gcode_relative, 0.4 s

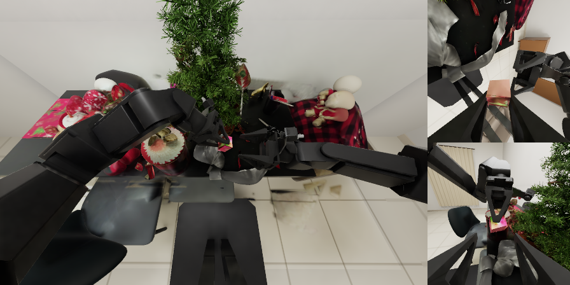R 389 -66 237, 18 98 3, 98 -18 0, 65. L 401 -3 240, -20 -71 -68, -12 -67 73, 34. Base. Camera 220 22 559, 49 0 -87, 0 -100 0

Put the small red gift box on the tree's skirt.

T1 G91 G1 X6.1 Y27.3 Z-1.3 A3.6 B-0.4 C1.6 S60.6
T2 G91 G1 X0.0 Y0.0 Z0.0 A0.0 B0.0 C0.0 S28.1
M100 (base) 0.0 0.0 -0.1
